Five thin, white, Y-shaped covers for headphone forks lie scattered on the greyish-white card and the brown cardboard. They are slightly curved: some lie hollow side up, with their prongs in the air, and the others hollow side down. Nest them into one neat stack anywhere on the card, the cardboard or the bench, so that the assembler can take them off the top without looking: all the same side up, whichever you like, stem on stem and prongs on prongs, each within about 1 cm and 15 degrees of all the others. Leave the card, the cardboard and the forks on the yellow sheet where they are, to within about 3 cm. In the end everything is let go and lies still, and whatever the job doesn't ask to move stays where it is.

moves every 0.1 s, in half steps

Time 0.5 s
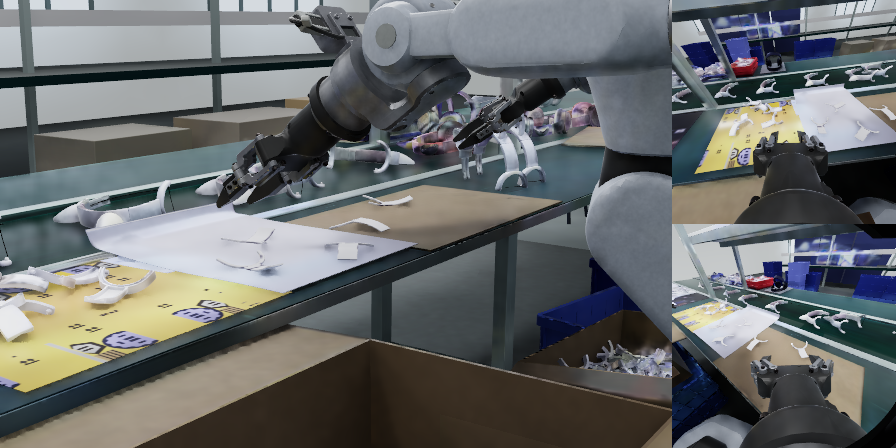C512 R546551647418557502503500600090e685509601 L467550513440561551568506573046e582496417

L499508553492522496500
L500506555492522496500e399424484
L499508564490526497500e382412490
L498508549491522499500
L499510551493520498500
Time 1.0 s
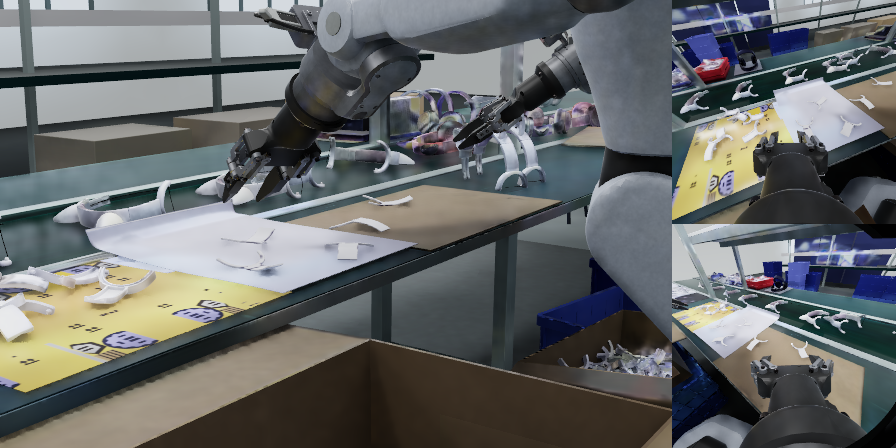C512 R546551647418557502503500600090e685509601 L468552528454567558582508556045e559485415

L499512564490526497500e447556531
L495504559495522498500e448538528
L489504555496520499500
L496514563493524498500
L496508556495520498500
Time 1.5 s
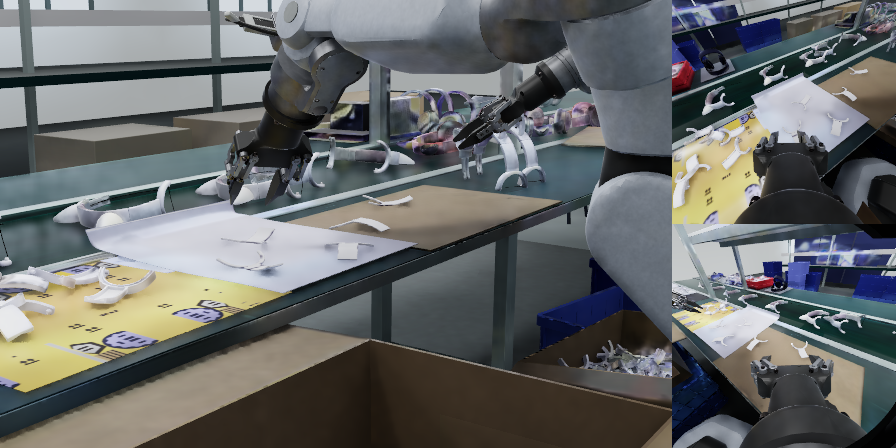C512 R546551647418557502503500600090e685509601 L469555542467572561592509538045e548497423

L494508555493520498500e431500534
L494516561490524497500e417488541
L495514553493522498500
L494516551493522498500
L495520559490524497500
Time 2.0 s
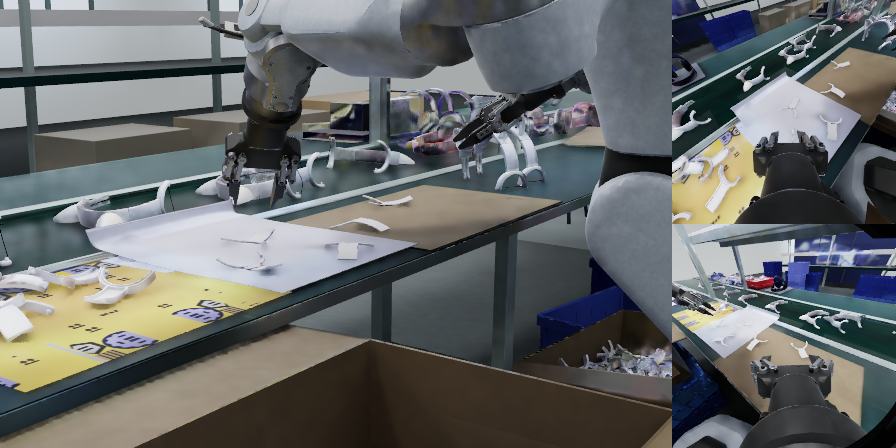C512 R546551647418557502503500600090e685509601 L469560558484577562598508516045e531499435

L493514553493520498500e440496548
L492516549493520498500
L494522551493522498500
L497518552493520498500
L494510525496510499500
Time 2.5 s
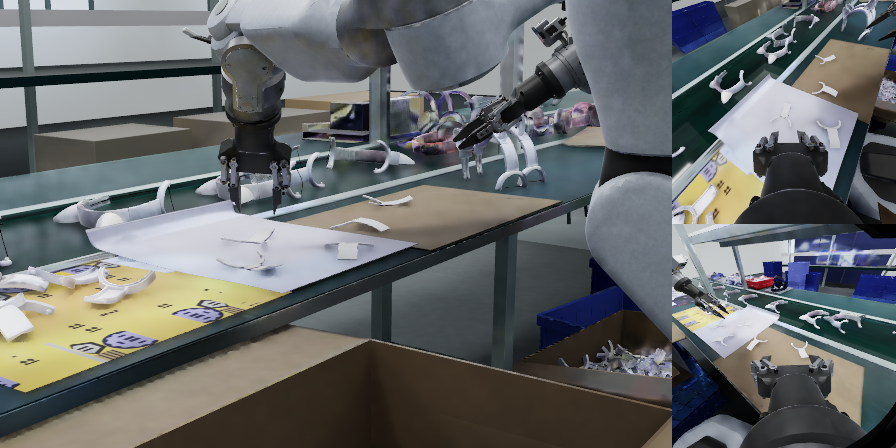C512 R546551647418557502503500600090e685509601 L469564571497581559600506497045e517499448

L495508521497508499500e470478523
L495512521496510499500e469476526
L495510523496510499500
L496508518497508499500
L494508515498506501500
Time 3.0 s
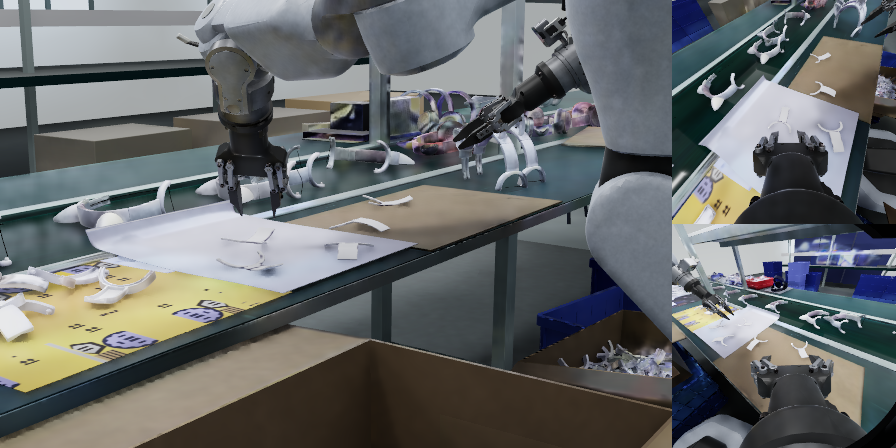C512 R546551647418557502503500600090e685509601 L469567576502582557599505489045e512496454

L496506514498506501500
L498504513497506499500e481480517
L496504512497506499500e479476518
L493504511496506501500
L498504507
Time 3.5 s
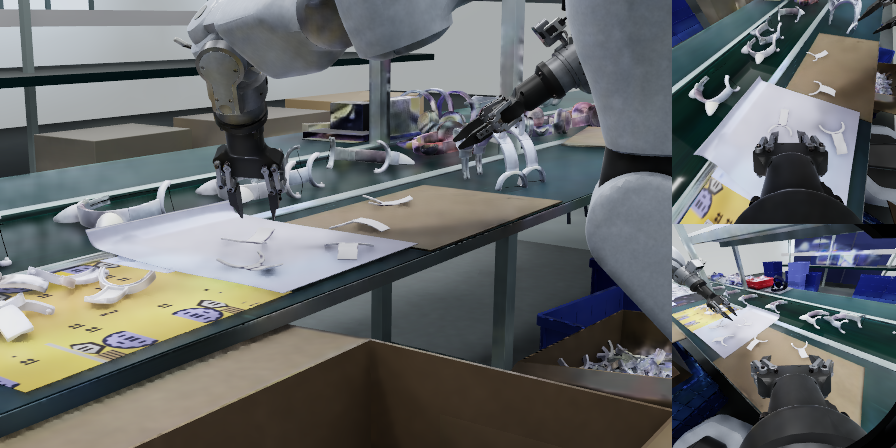C512 R546551647418557502503500600090e685509601 L469568579506583555599504484045e508493459

hold
hold
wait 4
L500502530499506498500
L501504559497512497500
Re512476521 L502500554497510499500
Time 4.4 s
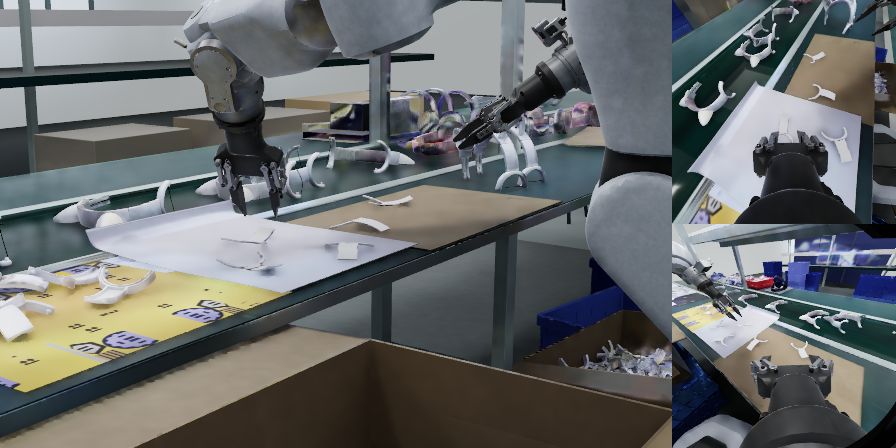C512 R545551648418557502503500600090e685509601 L469568587510584553598503478045e504493467

Re516470528 L497510547496510499500
R503504497 L497524554495512498500
L503518550497510499500
L500528530496510499500e484488550
Re512470530 L500540523493514498500e484488558
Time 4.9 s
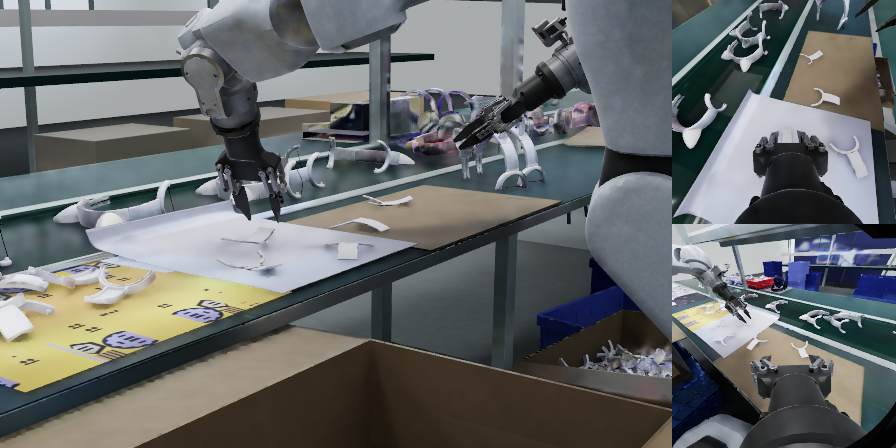C512 R546551647418557502503500600090e687506604 L470574598516586549594501467045e500493480

Re516464533 L502536518495510498500
R502504499 L496526508
L497516499
L504514501
Re507476521 L505508502500500500469
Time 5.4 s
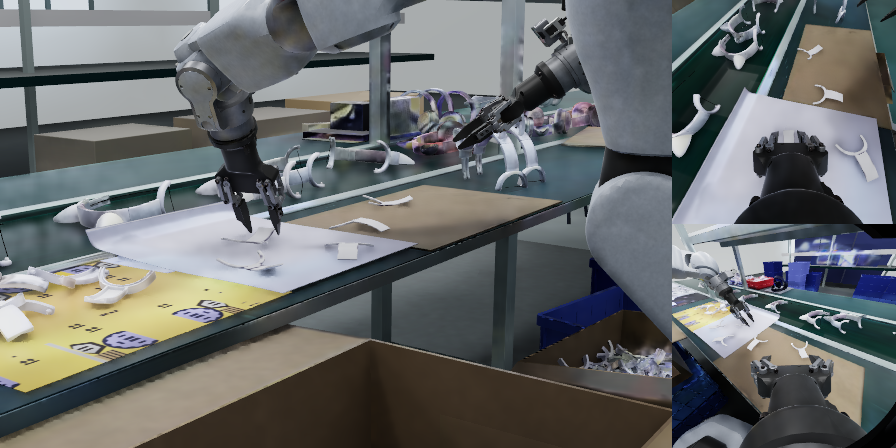C512 R546551647418557502502500600090e688503607 L470578599518586547594500465045e499493486

Re508478518 L503504501500500500469
L504504501500500500479
L504504501500500500489
L504504501500500500489
L504502501500500500489
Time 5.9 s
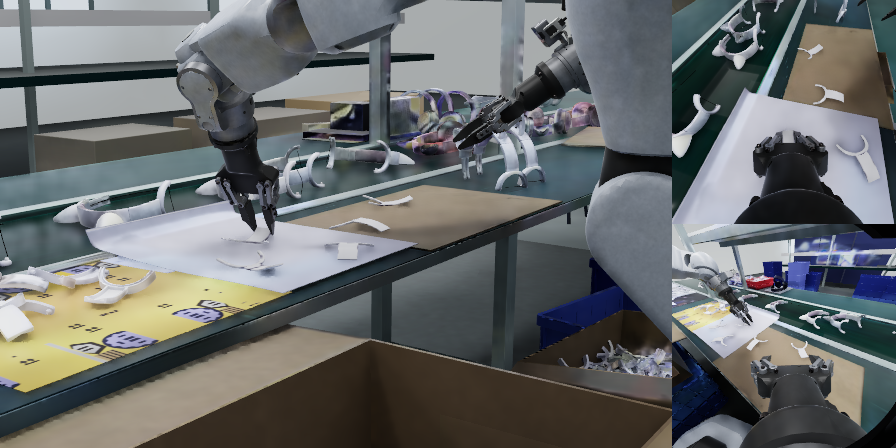C512 R546551648418557502503500600090e689501609 L469578600518586547594500465026e499493486

R485490474496490508460 L508474497507500495490
R468482450490480514460 L511446496516502490490
R473488459491482511466 L501448496514500493490
R472488461493482511485 L504450494517500494490
R465484447490478514495e485508543 L519442493526504489490
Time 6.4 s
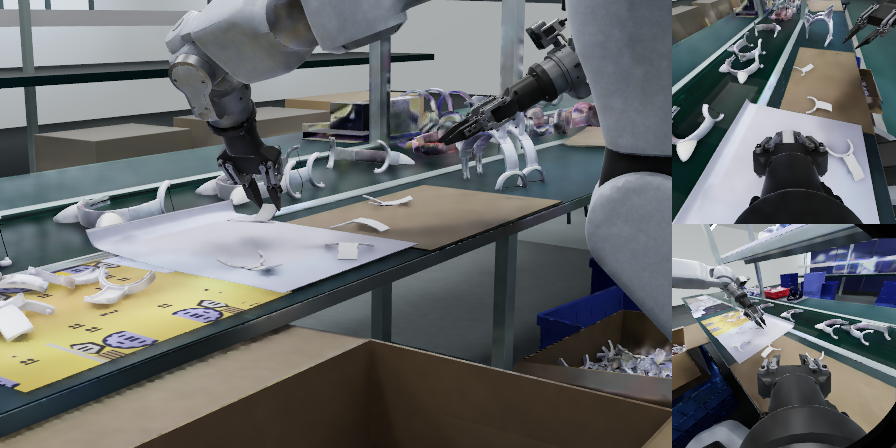C512 R539548637413548485487506599046e687502615 L473567599524578558593498463026e500493478

R471486459491484511500e488508534 L511456488520502491490
R473492459491484511500 L511458488518500492490
R463486447491478516500 L523442492525502487490
R471490459493482511500 L512458487518502490490
R471492459491482511500 L512460487518502492490
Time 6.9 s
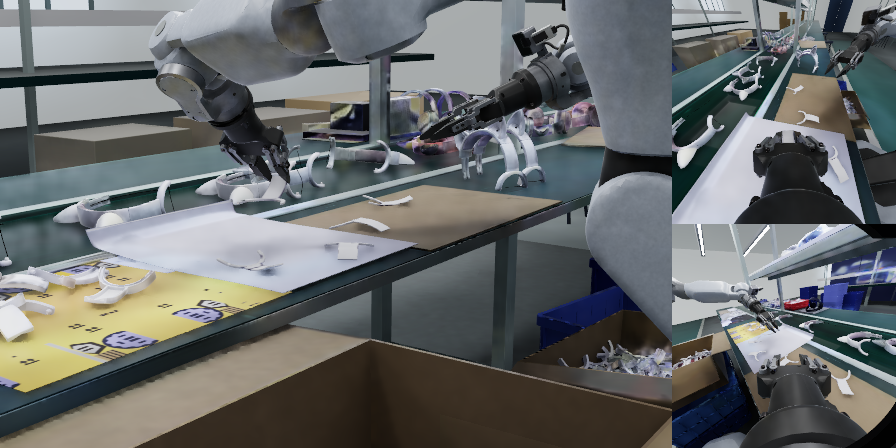C512 R531545625413536468470511595046e682507623 L477556596533563570592496461026e504495468

R464488445488478515500 L520444491526502489490
R471492459493484511500 L510460486520500491490
R471494459494484513500 L514460487520502491490
R465492447491478516500 L523446486525502487490
R471496459491482511500 L514460485518500490490
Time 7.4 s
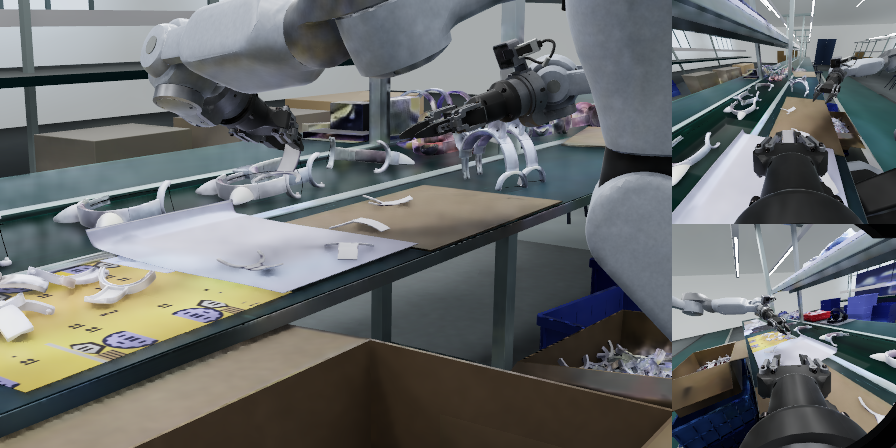C512 R523543612416522450452514587046e673514631 L482545592539544581591495459026e509498461

R469496460491482511500 L518462485518502492490
R465494447490478514500 L526448485526502489490
R471496459493484511500 L518464483518500490490
R471498459491484511500 L521466482518502490490
R465498447490478514500 L529452479526502489490
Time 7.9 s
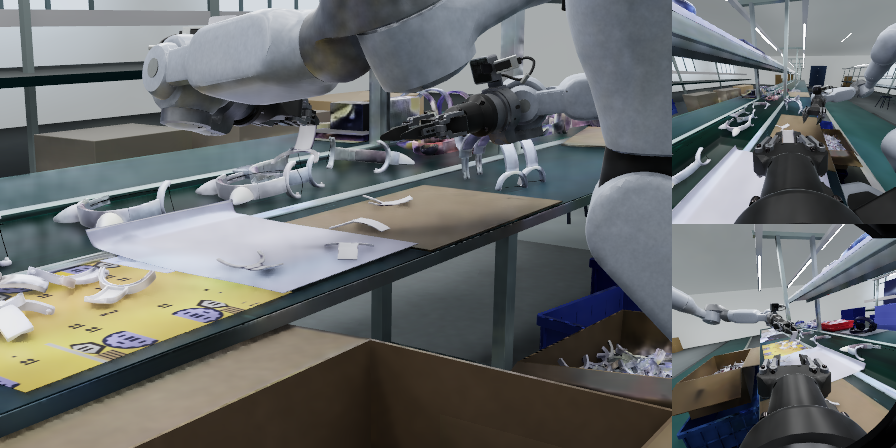C512 R517542602423510437438514578046e663522637 L487535589544527586589494456026e513500456

R469498460493484511500 L521468480518500492490
R470498462493484511500 L525472481518502492490e524522483
R470500455492482513500 L529464479522502490490e526522483
R469502460491484511500 L526476476518500490490
R482502479494490506500 L514486487509500495490
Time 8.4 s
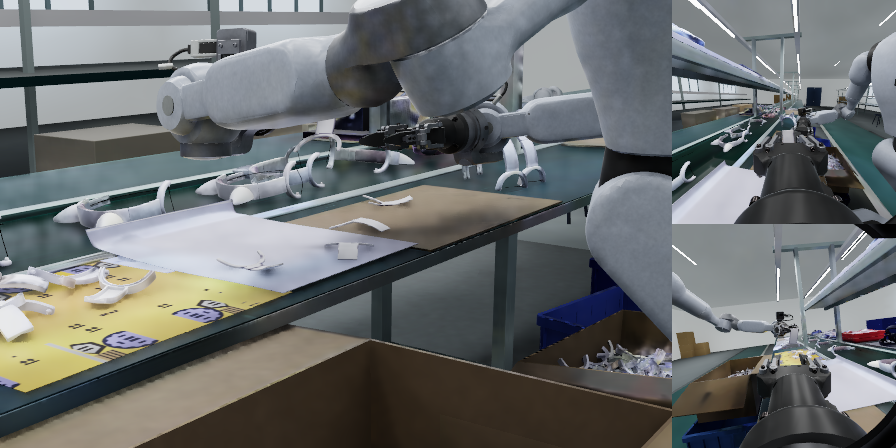C512 R509542590435497425425512565046e647532638 L495528583547507588589494454026e519505450

R484500484496492506500 L514488491509502497490
R485500480496492506500 L515486488511502496490
R484500478496492506500 L514494487509500495490
R488502483498494505500 L511494490507500495490
R490500489498494505500 L510492492508500497490
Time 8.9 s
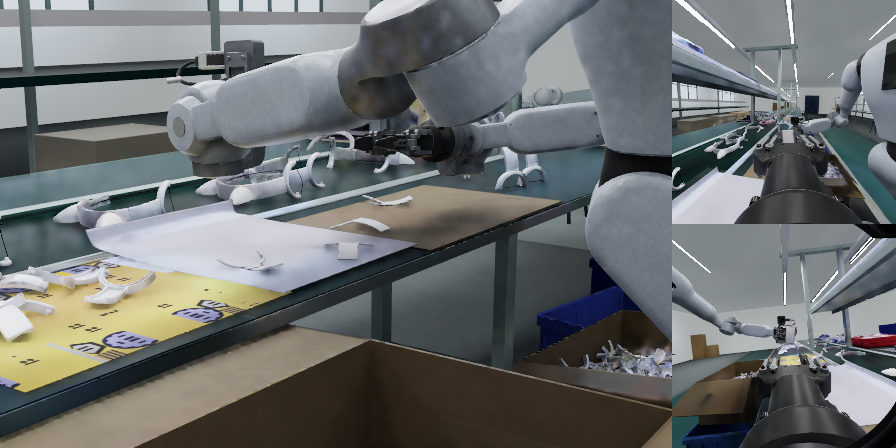C512 R506542585440491420420510559046e640536637 L498526581548498588588495452026e522506448

R492500490499494503500 L508492493506500498490
R490500491499496503500 L506494492506500498490
R492498490 L506494494506500498490
R494500489497496503500 L506496494506500498490
R495498491 L504494494
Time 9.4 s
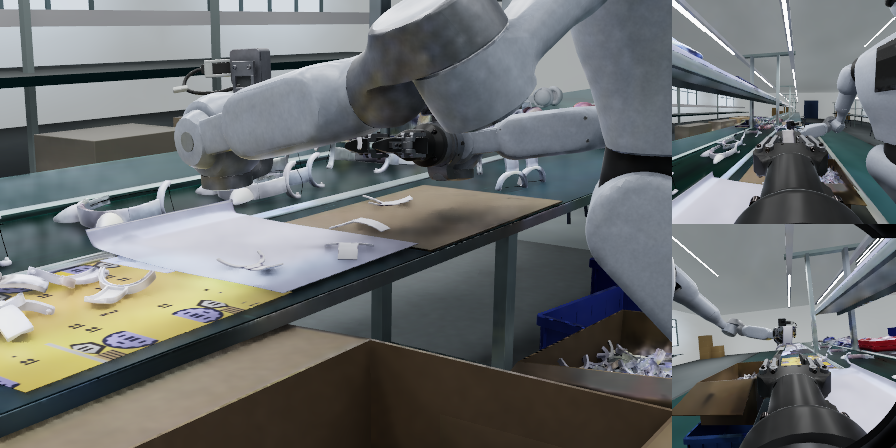C512 R504542583443489419418509556046e636538637 L501525579548494588587495452026e523507448

R495500498 L499496496
L497494499
L497496499
L497496499
L497496499
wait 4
R495470493499492503500
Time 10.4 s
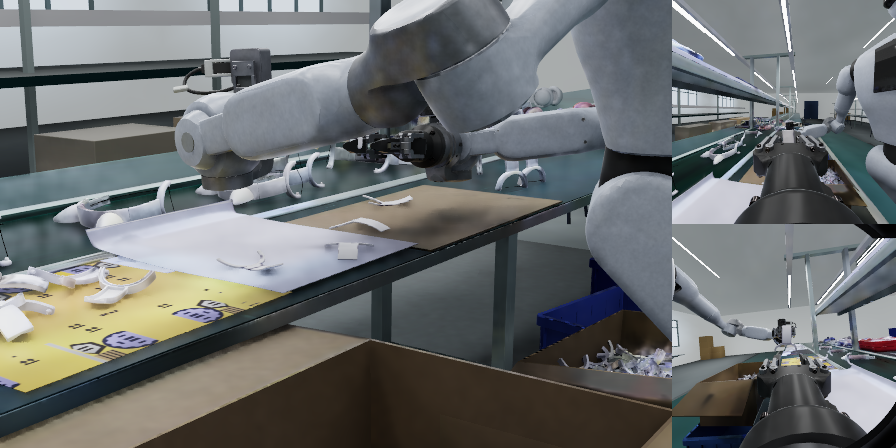C512 R504541582444488418417509555046e634539637 L501525579548493588587495452026e524507447

R492440488496486506500
R491448493498490505500
R486472477497488503500
R482480460497484503500
R480484467497490503500
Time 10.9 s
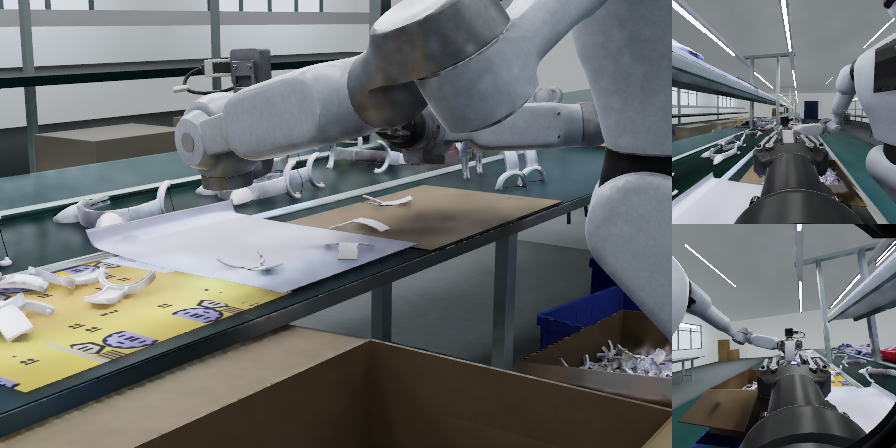C512 R500531576455483412411507545046e624540638 L501525579548493588588495452026e524507447

R487496481e482496510
R494502489e495492517
R496502495
R497500497502500499469 Le494490500
R498500501502502499469 Le494490500
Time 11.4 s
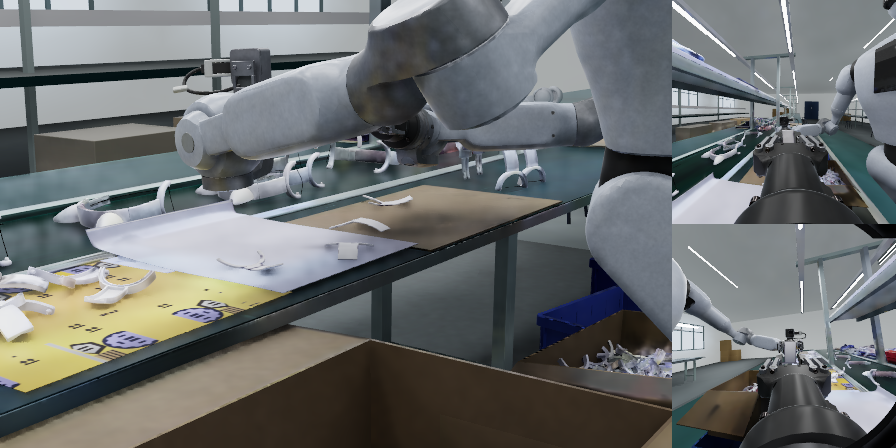C512 R499531574456483412410507544031e622540640 L500524579548493588588495452026e523507447

R500502500500502500479
R500502500500500500489
R500502500500500500489
R501502502500500500489
L501500502499500498514
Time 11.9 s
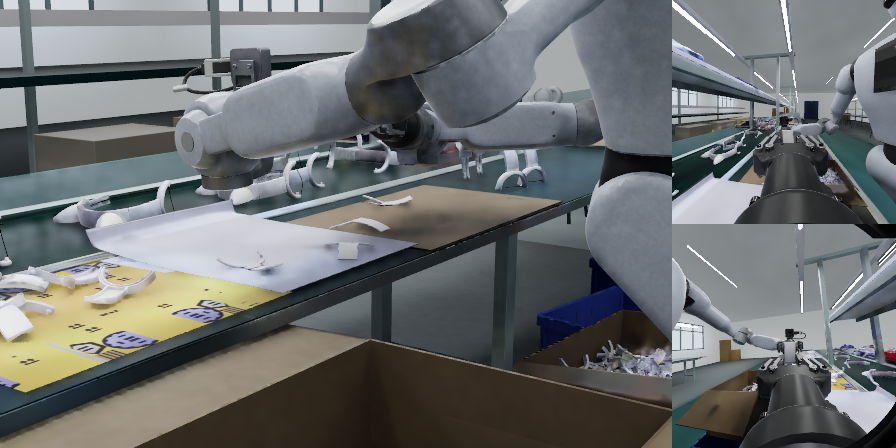C512 R499531574456483412410507544026e622540640 L501524579548493588588495452027e523506447

L500500500499500498514
L500500500500500500511
hold
hold
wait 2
R507504519507496502490 L485502474494496500505
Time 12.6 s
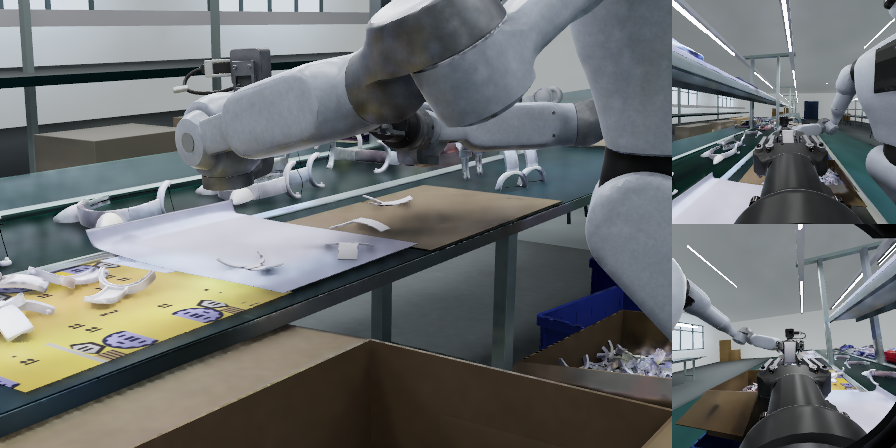C512 R500531574456483412410507543026e622539641 L500525578547494588588494452040e523505446

R514506540516494503490 L470504449487490498505
R507504540514496504490 L471502453487490500500
R499502528522490507490 L483502468485490499500
R491506524531486510490e455460564 L486504473480488498500
R485502529534486512490e446450571 L485510469477486500500
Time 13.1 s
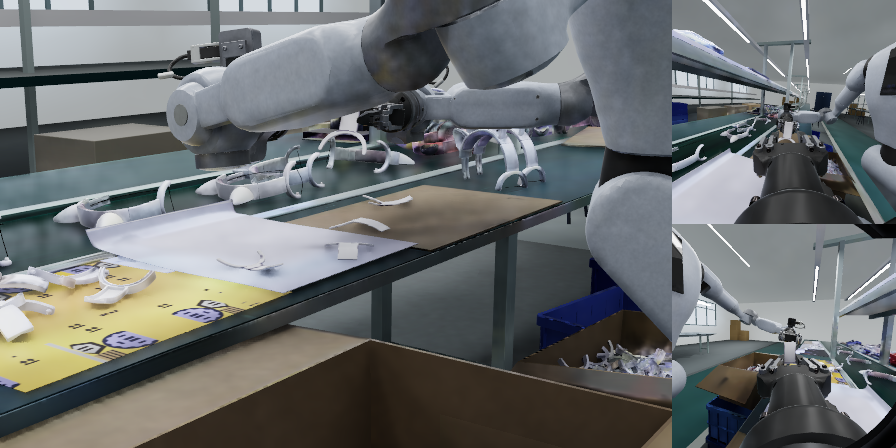C512 R500533582465500406407493535026e616532651 L493527568537507593592486464044e528497436

R487510524535484509490 L488512472477486500500
R488514521536482511490 L489516474478488499500
R487514524534484512490 L489520474478488499500
R488516521534484512490e454446550 L490524476476486498500
R490516520536484511490e454438552 L492526477476486498500
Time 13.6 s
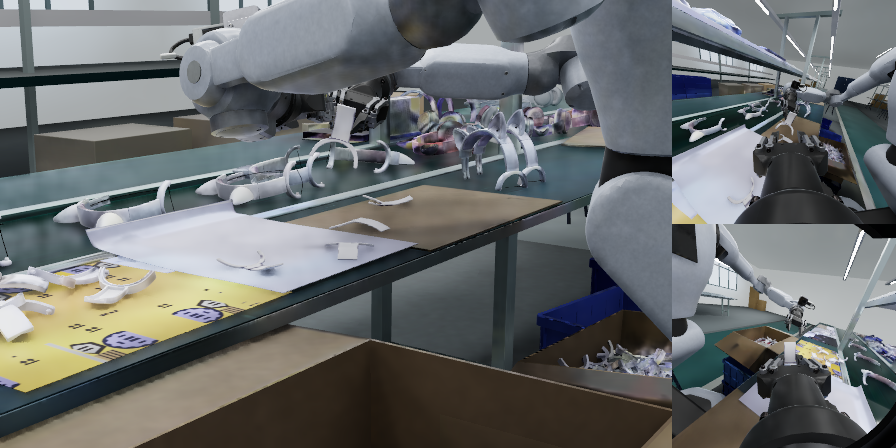C512 R498538588478527406404475515026e604522663 L489532561524527593596479481044e533488428

R490520520536484511490 L493526481477486500500
R493520515533482510490 L493528481477486500500
R491520516533484510490e459450529 L493528481478486499500
R490518514534484512490e462444532 L494530483478486499500
R494524519537484510490 L496530482476486498500
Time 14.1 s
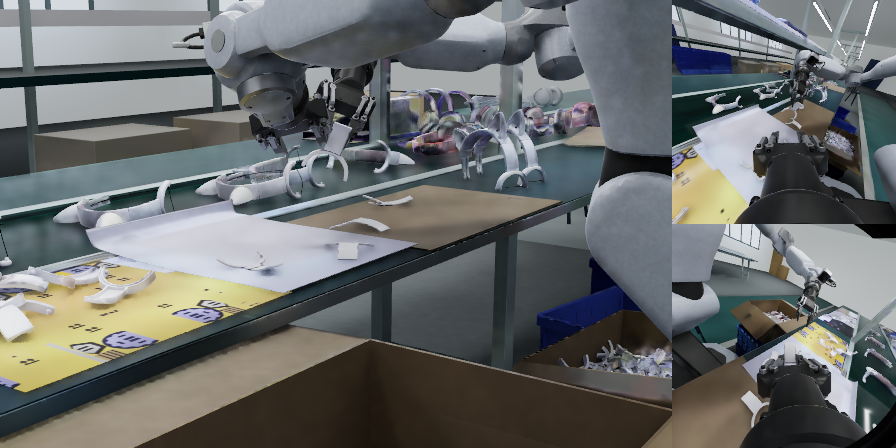C512 R496544593488554417406466492026e594510670 L486541555512547588597475500044e536483424

R496522512536482511490 L497528484476486498500
R493520511534482512490 L495530485478486499500
R493520509534482512490e465450516 L495530487478488499500
R494520508533482510490e467442520 L495530487478486497500
R494522515536484511490 L494528489478486499500
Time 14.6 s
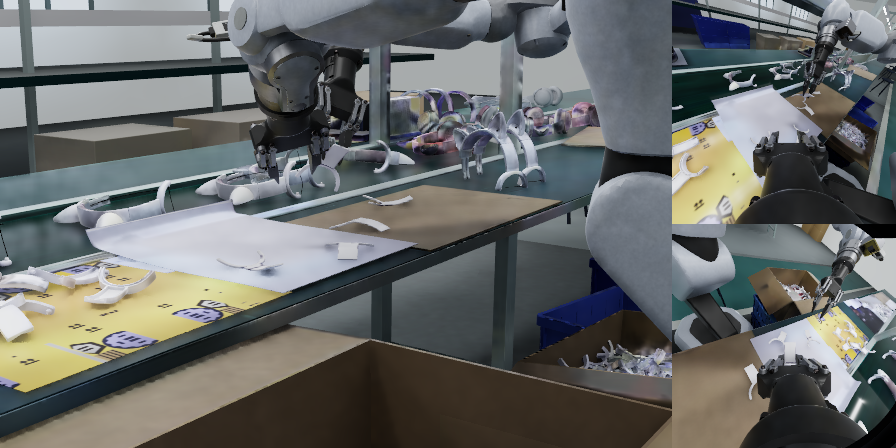C512 R495551598493577437413464466026e585501672 L483550550501565576595476520044e537481423

R495524510534484512490 L498530488478488499500
R498522505533482510490 L497532491478486497500
R496522508533482510490e466456505 L497532492478486497500
R494520506534482512490e465446508 L498530494478488499500
R496524514536482511490 L497530492478486499500
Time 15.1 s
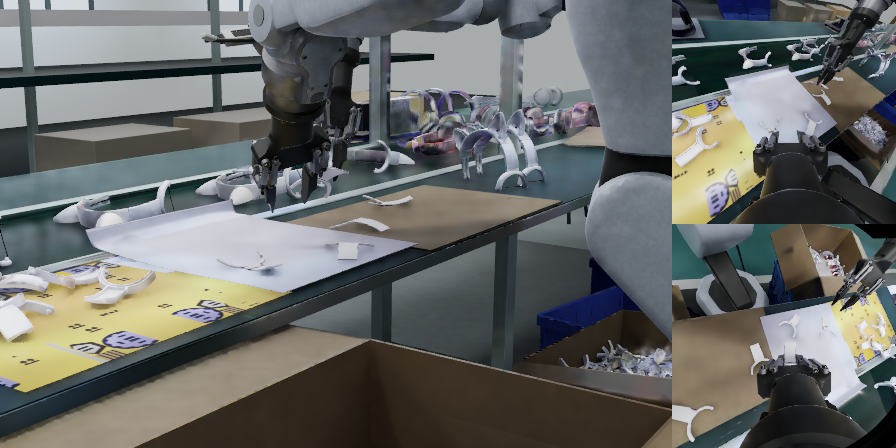C512 R493558602492592463423470443026e578493673 L480558547492579561590480538044e533479426

R498524507533482510490 L498532488476488498500
R498522505530484508490 L500532487478490497500
R497516503526486508490e468458498 L497526491481490500500
R498512501522490507490e471448502 L499522492485492499500
R498506505512494504490 L504512499491498499500
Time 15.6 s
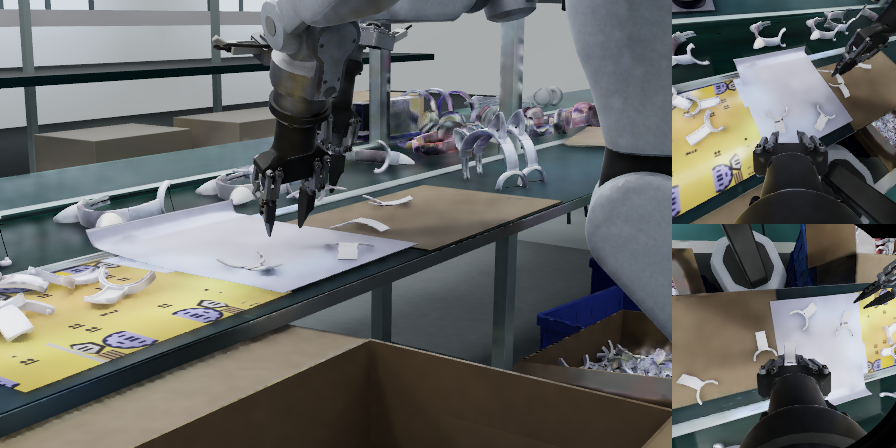C512 R493563604488598484432481429026e571486672 L480565544488588546586486549044e523467432

R499506498510494503490 L499510498492498501500
R496506501512494504490e482466498 L499512496492496501500e479476518
R499506498510494503490e478458499 L499512498493496498500e479474520
R498504505511494502490 L499512496493496498500
R499508503512494504490 L496512495492496501500
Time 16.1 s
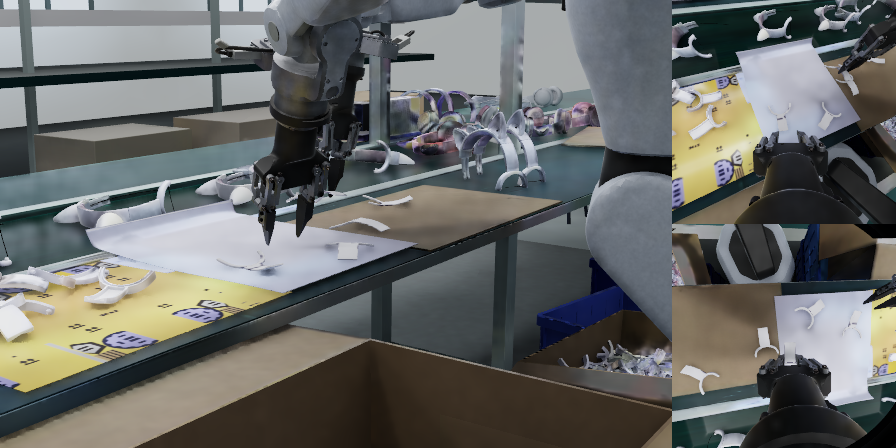C512 R492565605486599493436486424026e567480671 L479568543486591539584489554044e518463436

R499506498510494505490 L499512496492496501500
R502504499507496502490e484460497 L502508499e482470521
Re487460498 L504504501e486470515
R497496503
hold
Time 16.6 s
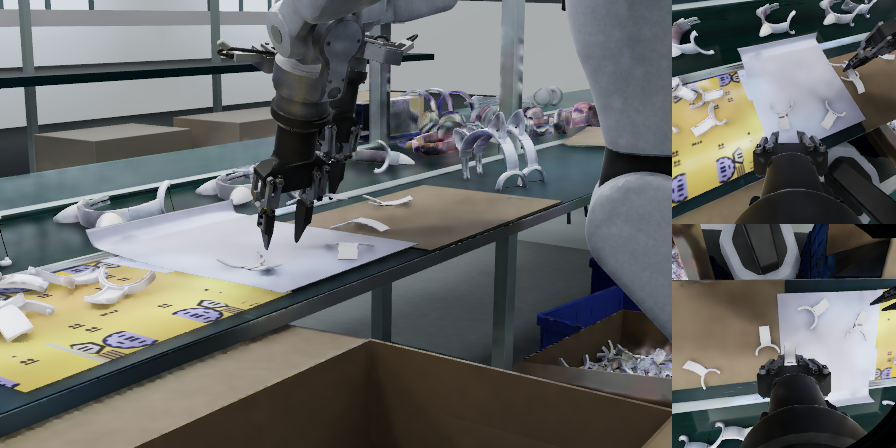C512 R492566605485599497438489422026e564476671 L479569543486592537583491555044e516459438

R499498496
hold
hold
hold
hold
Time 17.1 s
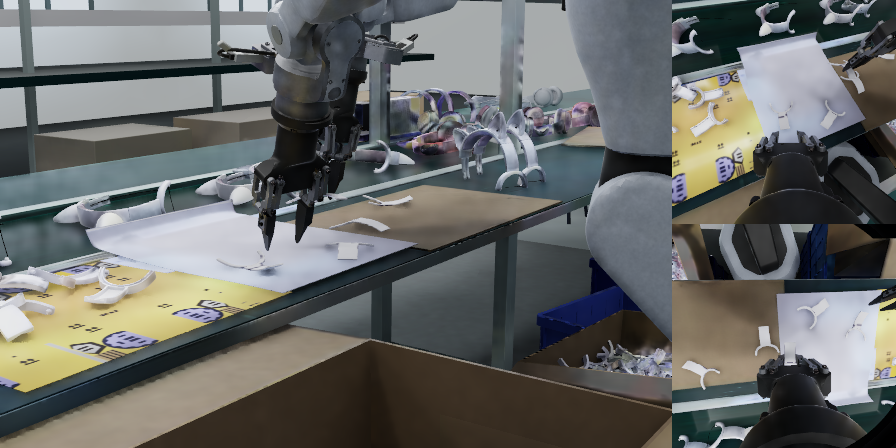C512 R492566605485599497438489422026e565476671 L479569542486592537583491555044e515459439

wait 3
R527502512507498502490 L492506507493496498500
R555504523515494506490 L482512515487492498500
R546504518510494503490 L484506514492494501500
R547510513510496503490e512470511 L489516506492494501500e469470545
R555516523517496505490e512466511 L491528503487490498500e460464562
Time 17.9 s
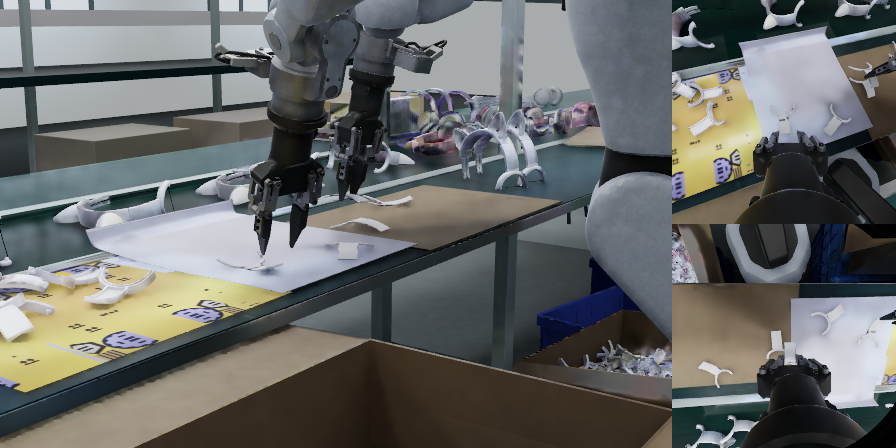C512 R500567608481598505440492420026e569473673 L477572545486594530579493560044e509457446

R546514516513494502490 L489518499487496500500
R529522509511494502490 L490516497490494501500
R520534514517494505490 L492522496485490501500e473474556
R523536505511496501490e477486489 L499524503491494499500e474470558
R515526499e480478492 L491518499
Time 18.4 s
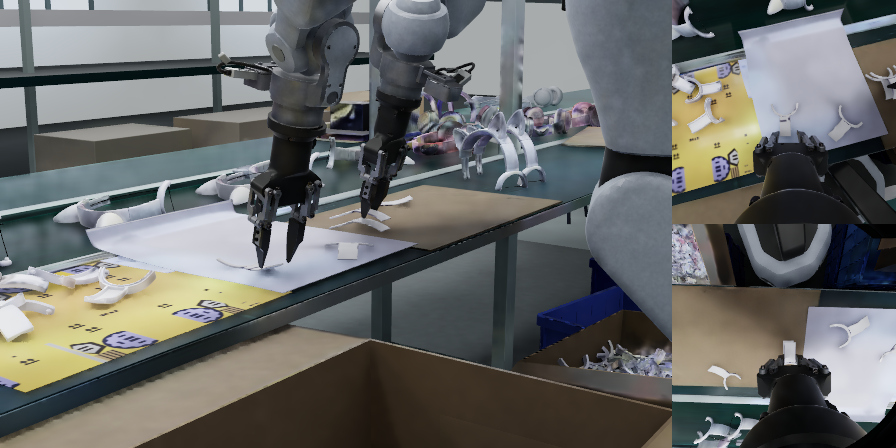C512 R509574611478596515444500417026e567470673 L476577546484597519576499565044e502451460

R498510507 L493514492
R499510504 L497510499
R499504503500500500514 L499508498498500501471e495480521
R501504502500500500508e495488498 L499504498498500501471e494478519
R501502502500500500505e495488498 L499500496498502501480
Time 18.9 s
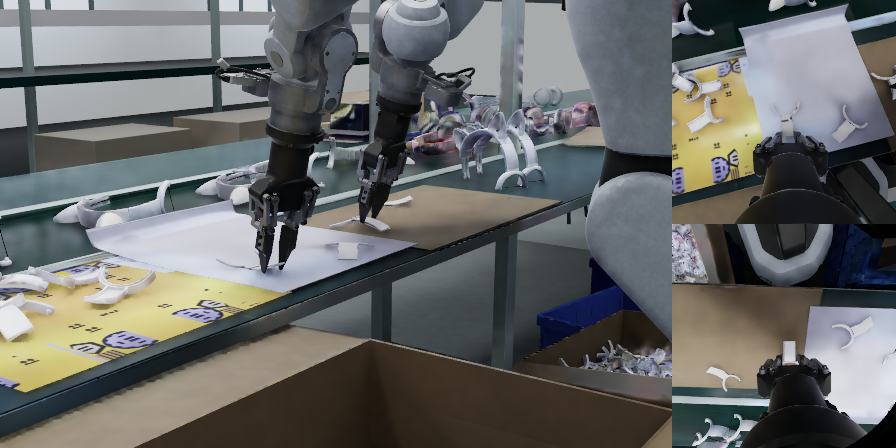C512 R509575611478596515445500417035e566468672 L475579546484597518576500566027e501448463

L499500496500500500489
L499500498500500500489
L499502498500500500489
R500472494491498503511 L503470503508500493490
R500442487484496508511 L509436507515498488490
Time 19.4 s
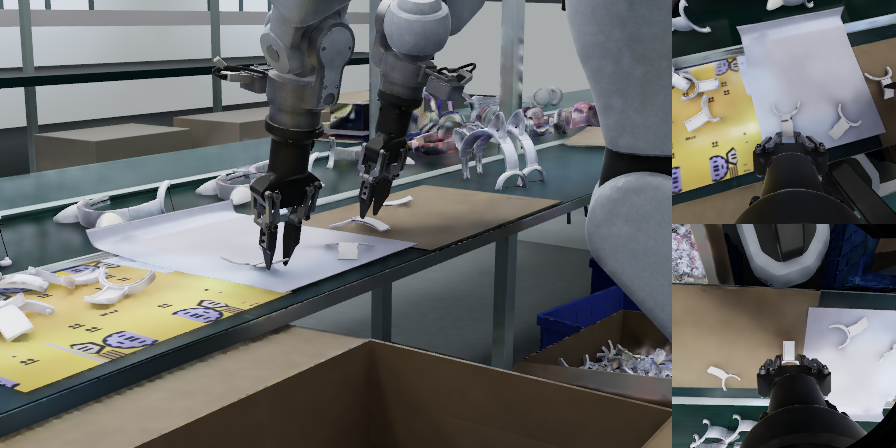C512 R509572611476597511445496416040e570467674 L477575546488597522575495566027e503447461

R492436488474496515507 L503428514524494485490
R491450486467494520500 L514440523529496479490e531470460
R494458494466494518500 L512450515529496479490e527470469
R492456490468492517500 L505448515529494479490
R489456493468494517500 L508452512528494478490
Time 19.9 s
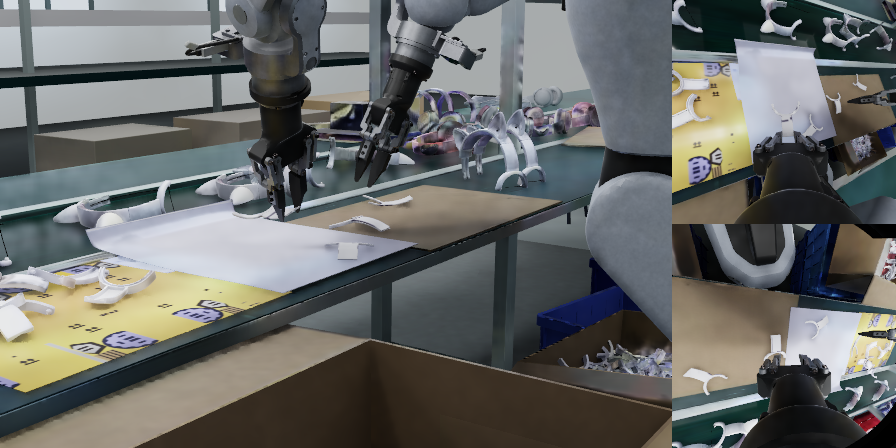C512 R506559607461590481454463419044e594464683 L482561552506588546569463563027e510443450

R490458491466494518500 L510450516529494479490
R491460493466494518500 L510450518529494479490e517490481
R492462494468494517500 L513452519528494478490e512486492
R488462496468496517500 L512454517527494480490
R490464495468496517500 L513456519529494479490
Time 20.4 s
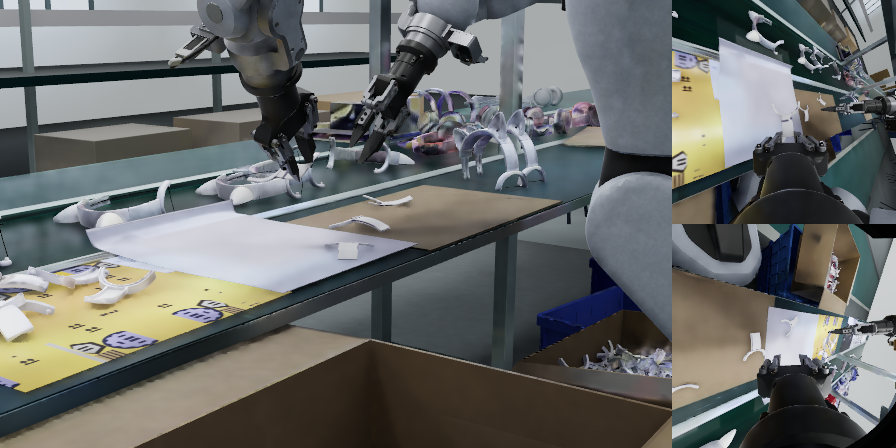C512 R504549603450574454467435432044e613465685 L486549557518573566557437553027e514443444

R490464495468494517500 L518458521530494477490e502506495
R490466495467494516500 L520460521530494477490e499502503
R487468494467496516500e518516498 L522464520528496478490
R487470494467496516500e508518499 L521464524528496478490
R484470491465494516500 L524468528528496476490
